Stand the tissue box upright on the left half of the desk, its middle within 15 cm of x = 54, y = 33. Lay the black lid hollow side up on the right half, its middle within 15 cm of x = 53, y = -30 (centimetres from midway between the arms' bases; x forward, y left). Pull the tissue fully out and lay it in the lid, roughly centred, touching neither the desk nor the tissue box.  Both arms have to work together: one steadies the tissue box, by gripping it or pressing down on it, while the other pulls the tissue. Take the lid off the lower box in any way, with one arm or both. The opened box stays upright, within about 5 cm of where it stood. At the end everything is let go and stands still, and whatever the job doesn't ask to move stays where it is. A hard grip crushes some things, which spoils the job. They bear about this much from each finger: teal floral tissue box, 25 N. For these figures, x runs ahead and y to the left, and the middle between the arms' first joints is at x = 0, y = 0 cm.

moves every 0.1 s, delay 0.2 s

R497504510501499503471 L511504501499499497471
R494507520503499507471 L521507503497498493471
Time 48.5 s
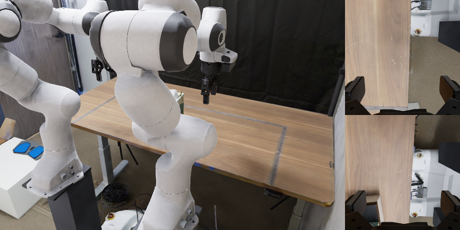C529 R538621490502600500459501409085e487536383 L424620546500600500457500410085e375536438

R490512534505498512475 L536512504495497489475
R489516545506497515484 L546517506493497486484
R490518546506496515494 L546519506493497486493
R491519548506496515500 L548520508492497486500
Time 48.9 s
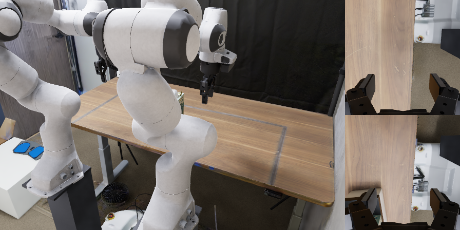C529 R535622494496600503459501409059e489534386 L429621546506600499458502409059e375535440

R491520550506496516500 L549519509492497485500
R491518549506496515500 L548518509492497485500
R492519550506497515500 L549518509492498485500
R492519552506497515500 L549519510492498485500
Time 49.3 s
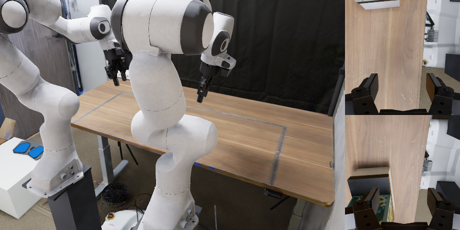C529 R531626506481598508462500408055e497530396 L442626547520598494462502408056e377532449

R492519550506497515500 L548518510492498485500
R493518547506497513500 L544518510493498487500
R496516541505497511500 L538516509494498489500
R497513535505497509500 L532514509495499491500
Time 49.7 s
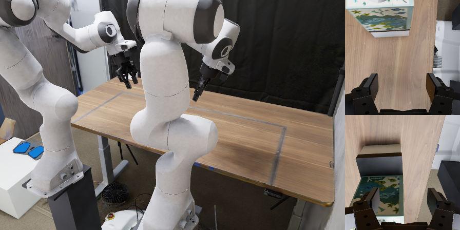C529 R527630519465593513464499407055e503528409 L455630549535593488465501406056e380529458

R498511530504498507500 L527511508496499492500
R499509525504498506500 L522509507497499493500
R499507519503498505500 L517507506498499494500
R499506515503499504500 L515506505499500495500
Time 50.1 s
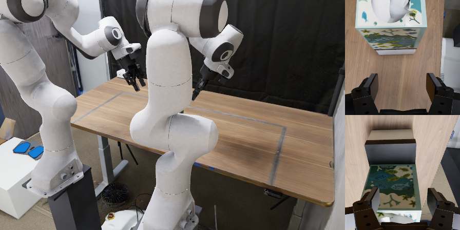C529 R525634528456589515466499406055e507528420 L465634550544589484467500406056e384528466

R499505513503499504500 L514506504499500496500
R498504513503499504500 L514506504499500496500
R498504513502499504500 L514506504498499496500
R498505513502498504500 L514507505498499496500
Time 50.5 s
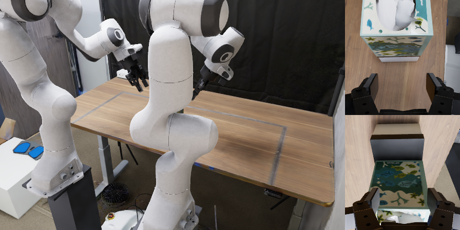C529 R525635531453587516467500406055e508528424 L467635551546587484467500405056e385528468

R499504510502498503500 L511506505499500497500
R499504508501498503500 L508506504
R500502505 L506505504
R499501504 L506504503
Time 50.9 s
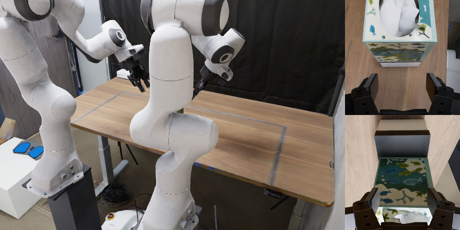C529 R524636534451586517467501406055e508529426 L470636551548586483468499405056e386528470

R499501503 L505503503
R499501502 L505503503
L504503502
L503503502
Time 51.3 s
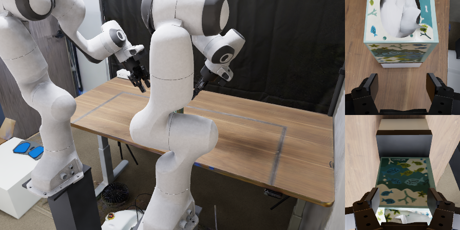C529 R524636534451585517468501405055e509529427 L470636552549585483468500405056e387528471

L502502501
hold
hold
hold
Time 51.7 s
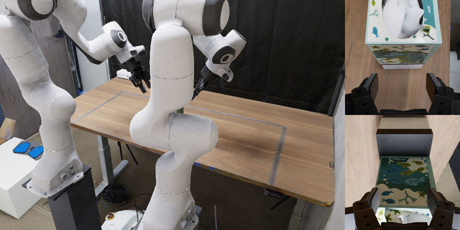C529 R524636535449585517468500405055e509529428 L471637552550585483468500405056e388528472

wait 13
R494510500500501499500 L504510497
R489522500500502499500 L509522496500501499500
R483535501500503499500 L515535494
R479546503501504498500 L518547492500503501500
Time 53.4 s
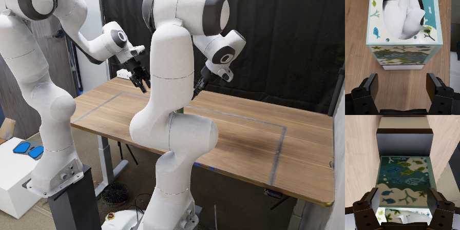C529 R524637535449584517468500405055e509529429 L472637552550585483468500405056e388528473

R480545503501503498500 L517547493500503502500
R479538505501502497500 L521540493500503502500
R478529508501501497500 L524531493
R477518511501501497500 L528519493
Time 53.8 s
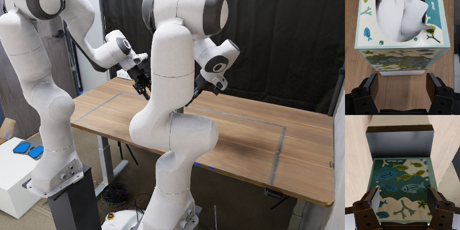C529 R518646535448584518465499406055e509529432 L476646550551584482466500406056e393528477

R475512513501501497500 L532511493
R482506511501501497500 L526505497
R488503508501502497500 L519502499
R487492506 L518490497
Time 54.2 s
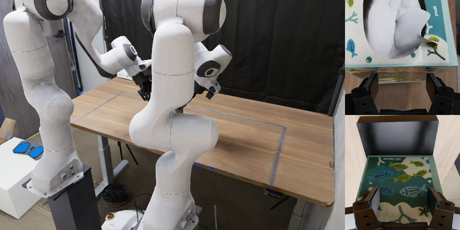C529 R512651537449584519466500406055e508530435 L481652547550585482465500406056e398529481

R487481505 L517480496
R486473505 L517472495
R485468503 L516466494
R484473502 L514471492
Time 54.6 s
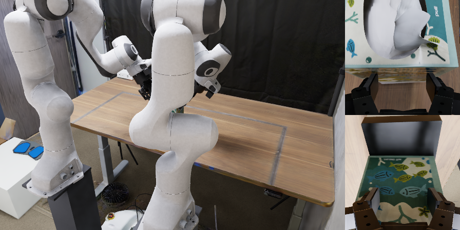C529 R512649538450584520464501407055e508530434 L482650549550585483465502406056e398529481

R482481500 L513479490496501500500
R482489499 L512487488496501501500
R482495498497499502500 L512492488496501501500
R482497498497499502500 L512493488496501501500
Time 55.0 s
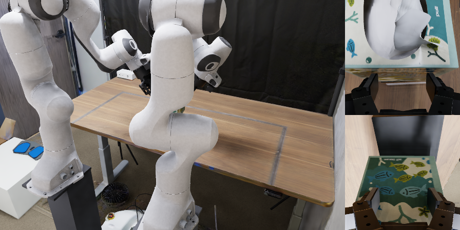C529 R513643539452585522464504407055e507529430 L483644550551585485466504406056e395528478

R482497498497499502500 L513493488496501501500
R482497499497499501500 L513493488496501501500
R482497499497499501500 L513493488496501501500
R473497507497500501500 L504493497496501501500
R464497515497500501500 L495494505496502501500
R454497524497501501500 L484494515496503501500
R447499533 L478494524497503501500
R445501537498502501500 L476494528497504500500
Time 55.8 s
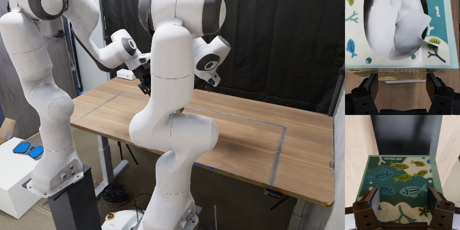C529 R511642540452585522463503407055e507529430 L481644551550585484466502406056e394528478

R445505540 L476495531498504500500
R446507540499503501500 L477497531497504501500
R447508540499503501500 L478499532497505501500
R448511540499503501500 L479503532497505501500
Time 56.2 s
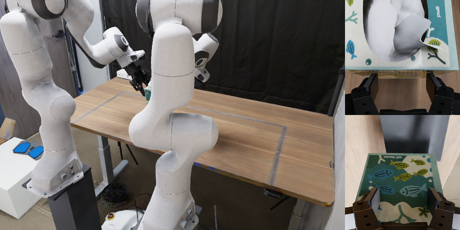C529 R500641548452585521463502407055e505530434 L470644559550585483465502406056e393528480

R448512541499503501500 L479506532497505501500
R448514541499503501500 L479509532497505501500
R448517541499503501500 L479513532497505501500
R448520541499503501500 L479516531497505501500
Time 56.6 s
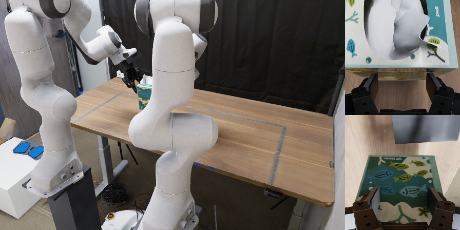C529 R489643557452585522461502408055e503532442 L459644569550585482463503407056e394529484

R448522541500503501500 L479519530497505501500
R449526540 L480523529496505501500
R450528539 L480525529496505501500
R451529539500503501500 L482527528496505501500
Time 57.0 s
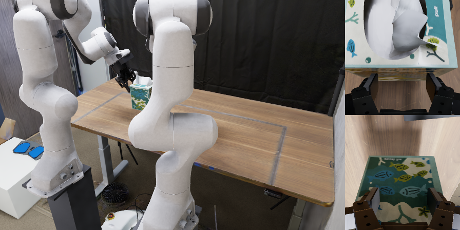C529 R479648566453585522459501409055e501536451 L449649578550585482461503408056e397531492

R452530539500503501500 L482529528496504501500
R452530539500503501500 L483530528496504500500
R455528537501503501500 L485528526496504499500
R459528534501503501500 L489528523496503499500
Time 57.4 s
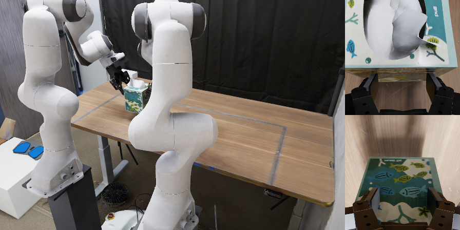C529 R469656574453586522458501409055e499541461 L440656587548586481459503409056e400534501

R464527531501503501500 L494528519496503498500
R471527525501502501500 L501528512496502498500
R476526520501502502500 L506528507496502497500
R480524515502502502500 L510526503496502497500
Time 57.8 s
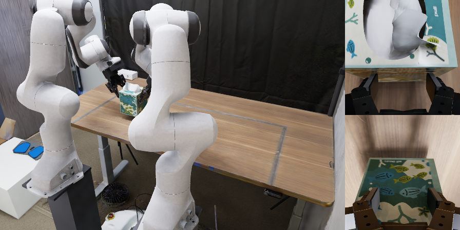C529 R461665581454586522457500410055e496548469 L432665594546587481458502409056e402539510

R482522513502502502500 L512525501496502497500
R484514512503501501500 L513518499496502497500
R484506512503501501500 L514512499497501497500
R494501506503501501500 L506505502497501498500
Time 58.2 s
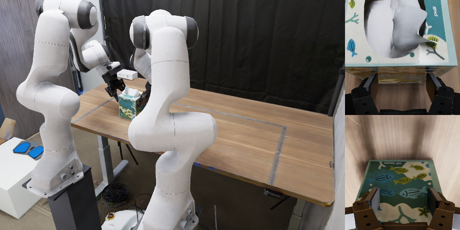C529 R460672582454586521456499410055e495552473 L431671595546586479457501410056e404542514

R503498501503501501500 L498501505497501498500
R511492496503501501500 L492492508497501498500
R519486491 L486484510497501498500
R525472486 L484466509497502498500
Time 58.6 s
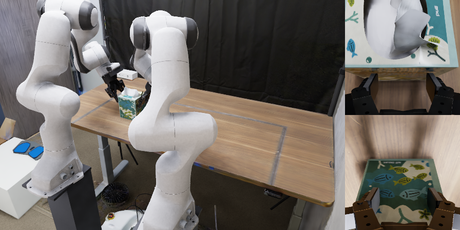C529 R460672583453586522456499410055e495552474 L430672596546586479457501410056e404543516

R528459481 L483450506497502499500
R528451477 L483438503497502500500
R527448474 L485431501497501501500
R524457474 L487441498496501502500
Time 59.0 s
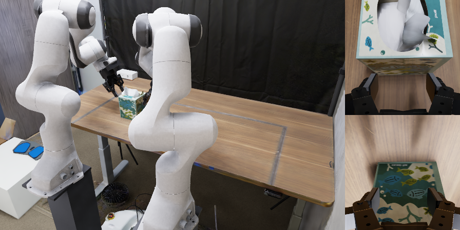C529 R468664582453585525454501411055e498548469 L427660601549585479457503410056e401541513

R519468476 L488455496496500502500
R512483480 L490476494496500503500
R506494484498498499500 L492492493496500503500
R502500487498498498500 L493501493495501503500
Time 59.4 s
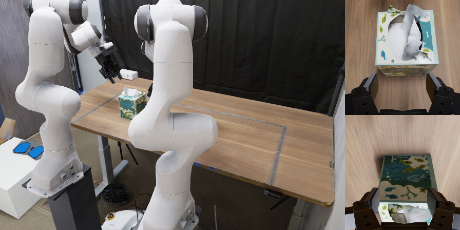C529 R474652578452584526454502411055e501542462 L425644602550584480457505410056e398537508

R501502489 L494504493495501503500
R502501491 L493504494495501503500
R501500492 L493504494496501503500
R501499493 L494504496497500503500
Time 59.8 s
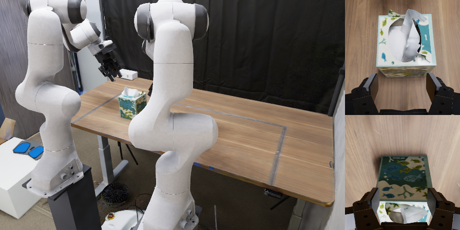C529 R475652577452584525455501410055e501541460 L425643601550584479456503410056e397537507

R501498495 L496503499498500502500
R500498497 L499502501
R500498499
L502500502
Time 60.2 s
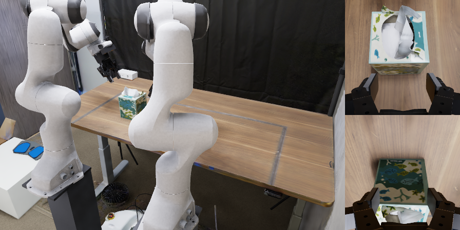C529 R475652575453585524457502410055e501541459 L423644600548585477456500410056e397537507

L502500502
hold
hold
hold
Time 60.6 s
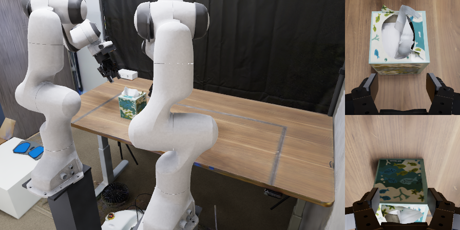C529 R475652575453585524456501410055e501540459 L423644600548585476456500410056e397537507

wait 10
R510503493500500500495 L508499492500499500495
R521504485500499500495 L517499485500499500495
R532505476 L526498477
R538503468500497500500 L532498470501498501500
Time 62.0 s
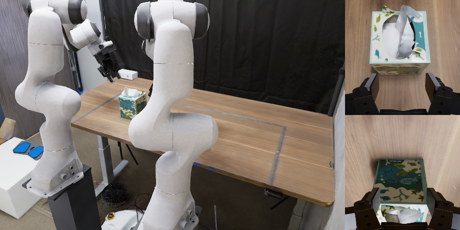C529 R476652575453585524456501410052e502540459 L424644600548585476456500410052e397537507

R540500464501496500500 L534497466502496501500
R529496470501497501500 L525497472503496501500
R528495469501497501500 L523497471503496501500
R528495468502496501500 L523497471503496500500
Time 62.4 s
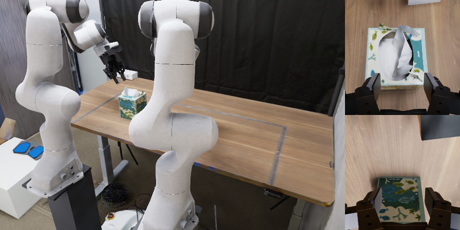C529 R487656568454586522457500410050e504539457 L433644594547584475456498410050e398535504

R532496465502496500500 L526498469503496500500
R526496471502497500500 L522498473503496500500
R528496470502497501500 L525498472503496500500
R529496469502497501500 L526498471503495500500
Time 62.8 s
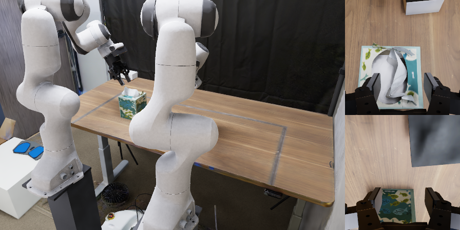C529 R496656561454586521459500409050e506537453 L440643588547585475457497410050e397533498

R533497466502496501500 L529498469503495500500
R527497472502497500500 L524498474503495499500
R529497471502496500500 L525498472503495499500
R530497469502496500500 L526499471503494499500
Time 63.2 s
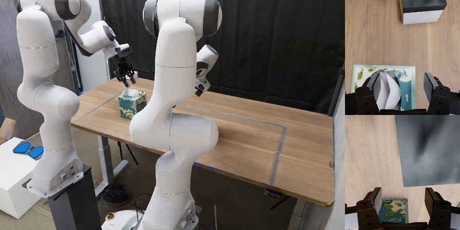C529 R507657553453586520460499408050e509535449 L449643580546586476458497409050e397531493

R533498466501496500500 L530500469502494499500
R528498472501496500500 L525500473502495498500
R527500472502496500500 L525506471502495498500
R526503473502496500500 L525513470503494498500
